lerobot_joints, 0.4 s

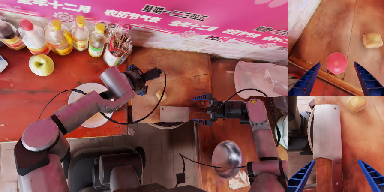R joints -17 -65 16 -64 79 -79 -18, 306 -391 36, 3 54 -84, 100 -5 1, 102. L joints -60 29 -61 -76 -114 -44 -75, 460 -81 67, 26 -58 -77, -92 -40 -1, 78. Camera 300 200 863, 9 -34 -94, -3 -94 34
{"right_j1.pos": -16.8, "right_j2.pos": -64.7, "right_j3.pos": 15.9, "right_j4.pos": -64.2, "right_j5.pos": 78.8, "right_j6.pos": -78.9, "right_j7.pos": -18.1, "right_grip.pos": 100, "left_j1.pos": -59.9, "left_j2.pos": 29.1, "left_j3.pos": -61.2, "left_j4.pos": -75.7, "left_j5.pos": -114.2, "left_j6.pos": -43.6, "left_j7.pos": -75.4, "left_grip.pos": 76}

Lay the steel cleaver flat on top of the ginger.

{"right_j1.pos": -16.9, "right_j2.pos": -65.0, "right_j3.pos": 16.0, "right_j4.pos": -64.5, "right_j5.pos": 79.0, "right_j6.pos": -78.9, "right_j7.pos": -17.9, "right_grip.pos": 100, "left_j1.pos": -59.9, "left_j2.pos": 29.1, "left_j3.pos": -61.2, "left_j4.pos": -75.7, "left_j5.pos": -114.2, "left_j6.pos": -43.6, "left_j7.pos": -75.4, "left_grip.pos": 76}
